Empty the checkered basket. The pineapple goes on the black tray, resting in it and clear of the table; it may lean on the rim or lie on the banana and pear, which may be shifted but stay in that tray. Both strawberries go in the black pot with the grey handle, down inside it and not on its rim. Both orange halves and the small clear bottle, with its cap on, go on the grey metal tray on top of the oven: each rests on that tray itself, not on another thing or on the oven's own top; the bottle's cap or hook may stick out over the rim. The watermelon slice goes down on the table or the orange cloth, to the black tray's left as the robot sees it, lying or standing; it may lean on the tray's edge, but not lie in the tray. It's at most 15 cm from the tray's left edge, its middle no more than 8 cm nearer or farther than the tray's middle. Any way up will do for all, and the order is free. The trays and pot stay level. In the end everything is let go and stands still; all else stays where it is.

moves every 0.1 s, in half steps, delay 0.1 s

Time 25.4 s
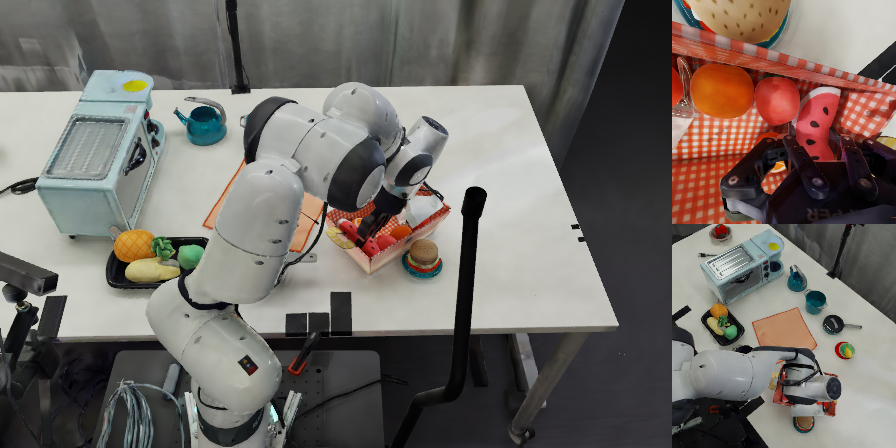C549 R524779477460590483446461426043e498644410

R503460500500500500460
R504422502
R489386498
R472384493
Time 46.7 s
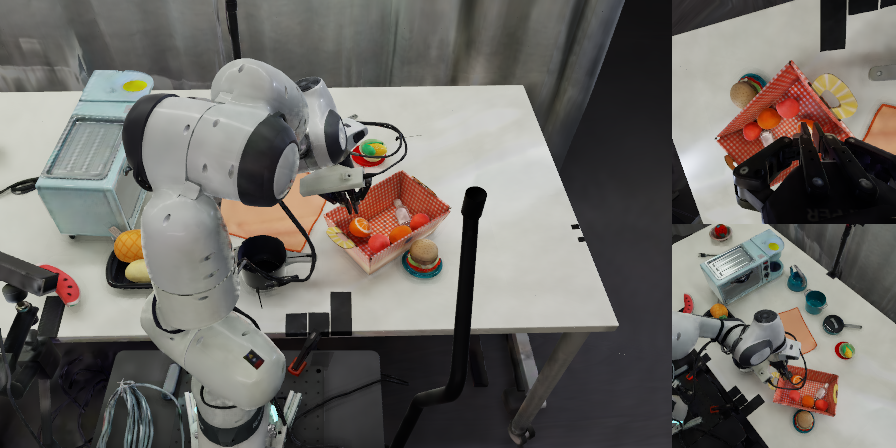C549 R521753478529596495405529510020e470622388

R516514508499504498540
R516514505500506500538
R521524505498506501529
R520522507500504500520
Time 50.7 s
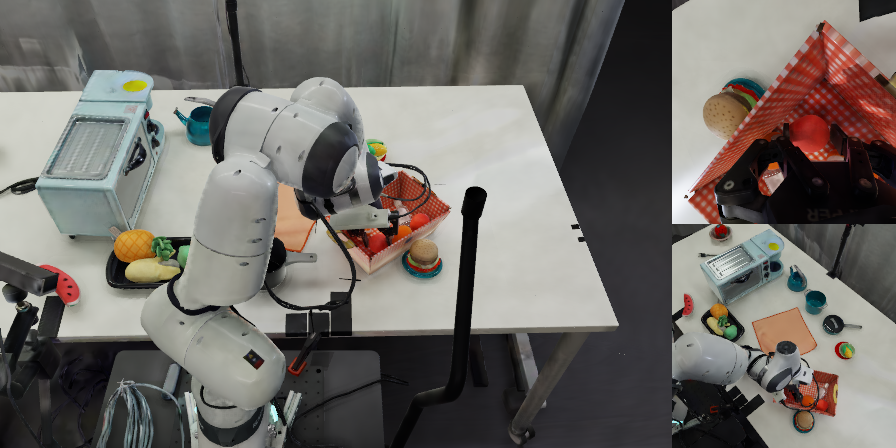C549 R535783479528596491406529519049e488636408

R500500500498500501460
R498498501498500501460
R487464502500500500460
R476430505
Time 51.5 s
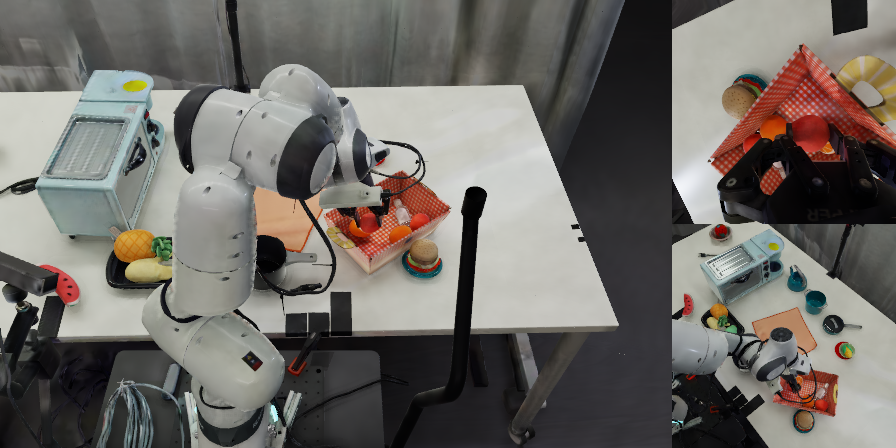C549 R525761479525597496405525517049e477626395

R429424481508492511490
R423434480510492510490
R423462480510490510490
R428482483510492510490
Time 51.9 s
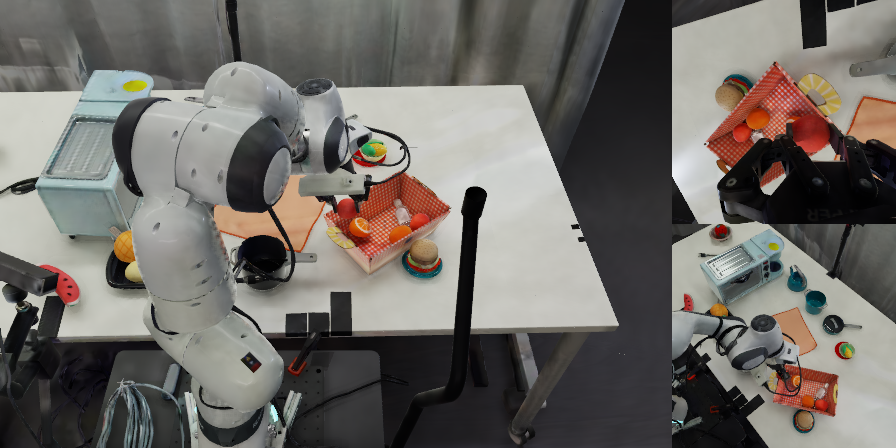C549 R510747476518598504402517512049e465620382

R452496488506496508490
R454502489506494505490
R442508488508494507490
R425514483509494508490
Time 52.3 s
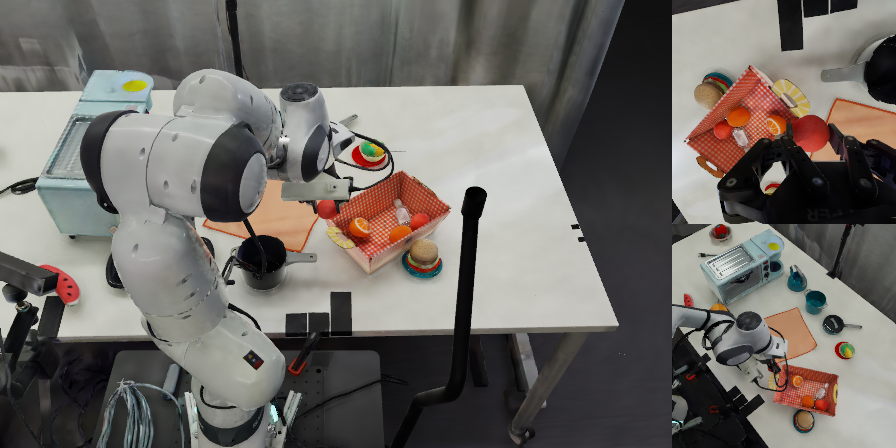C549 R497748474511599510401511508049e458618375

R430514482508494507490
R434516484506494505490
R432520485506494505490
R432522485508496507490
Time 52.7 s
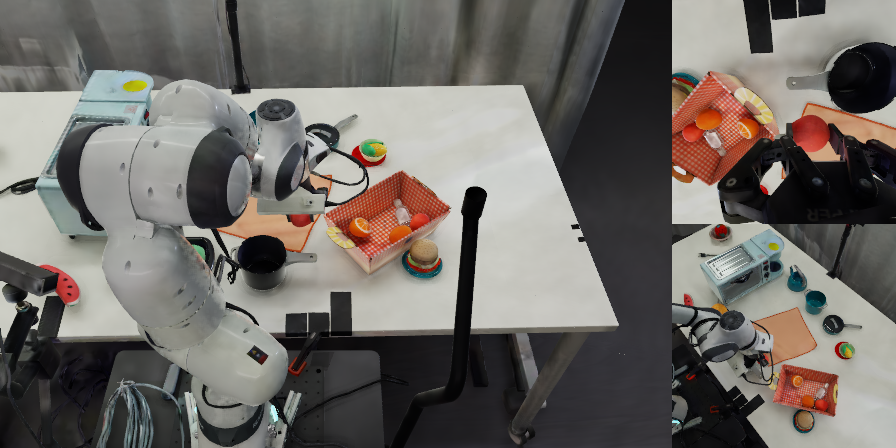C549 R484752471507599515400507505049e455618372

R438522486506496505490
R446520488505496504490
R461512491504498502490
R470510493505498504490
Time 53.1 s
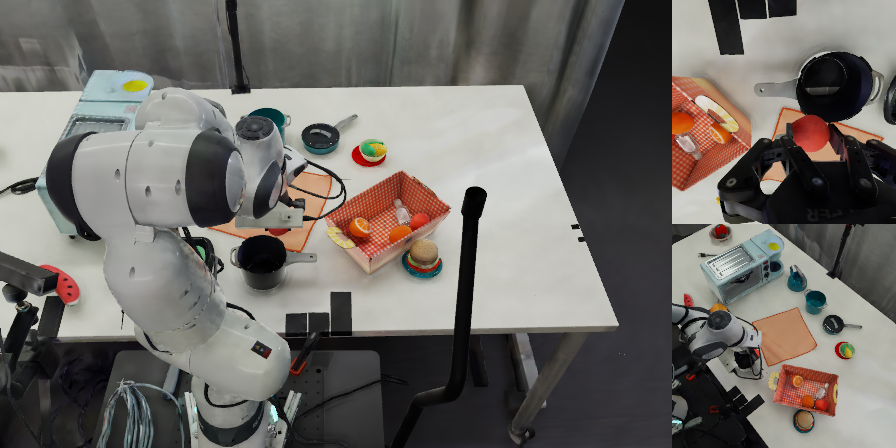C549 R473756469504598518400503502049e453618371

R474508492
R474510492502498503490
R479508495
R483506497502498503490
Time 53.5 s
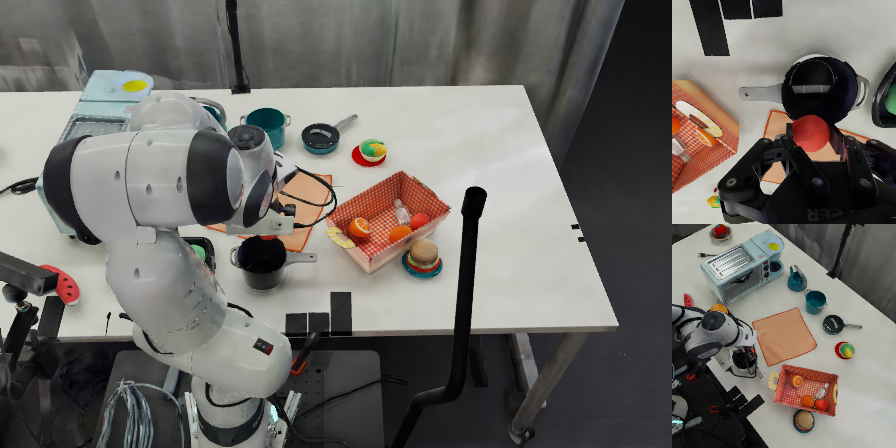C549 R467758468502598520400501501049e453618370

R485506496
R486506495
R488506497503498500490
R486506498
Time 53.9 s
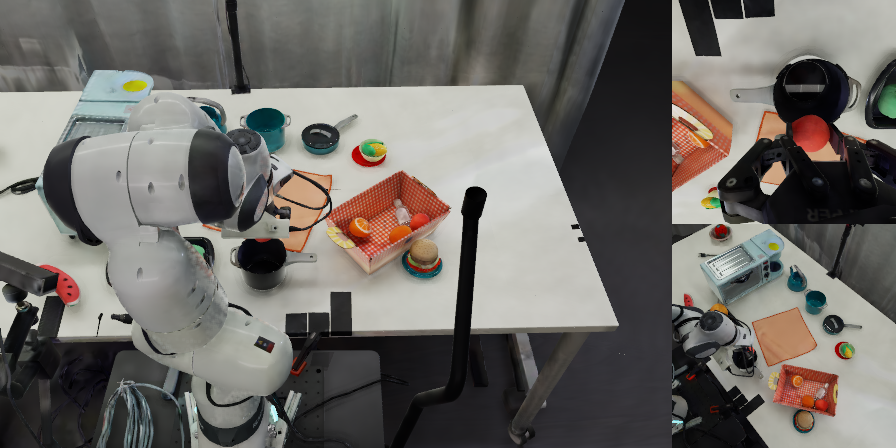C549 R465759468501598521400501500049e453618371

R490506497
R496502498
hold
hold
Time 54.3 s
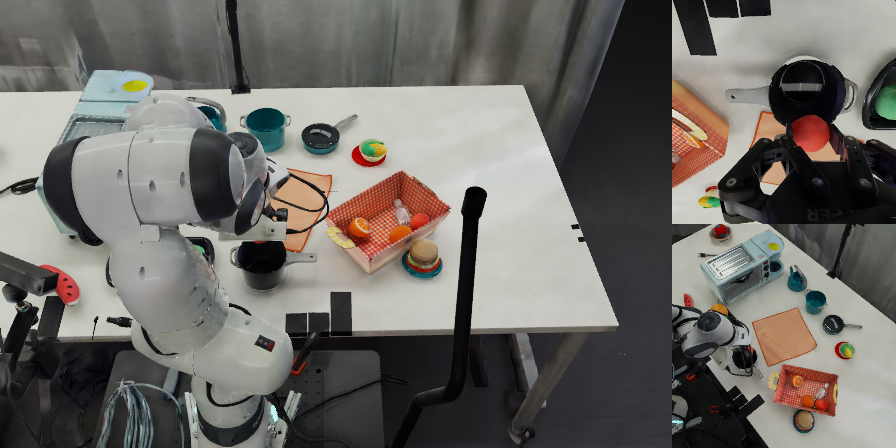C549 R464759467500598522400500500049e454618373

hold
R500528497
R499552496
R502560496
R503530500
R502516503
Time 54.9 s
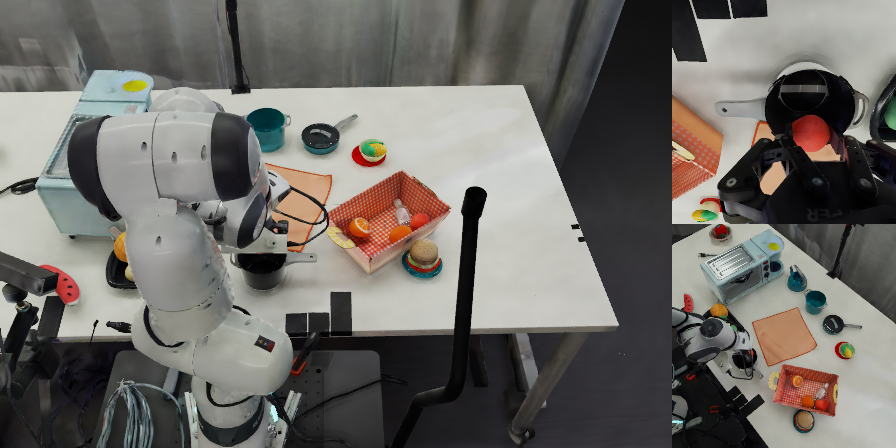C549 R464769467500598522400500500049e458620383

R498520501
R502530499
R503524500
R501514502
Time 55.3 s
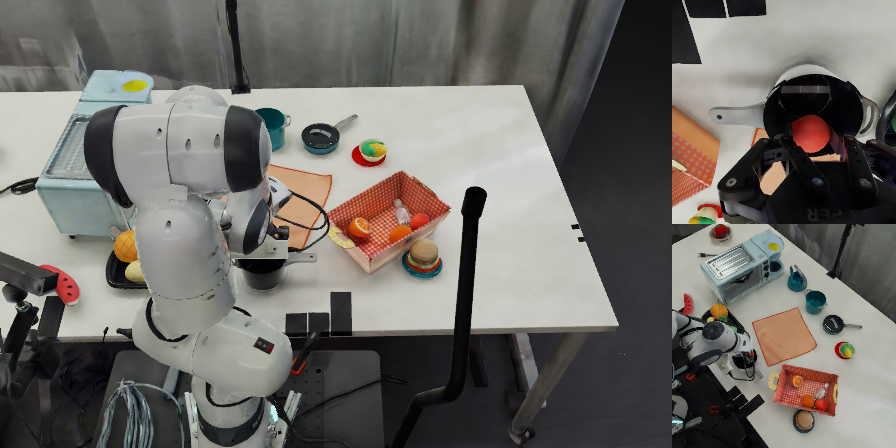C549 R464773466500598522400500500049e460621387

R501512502
R501516502
R501516502
R500514503
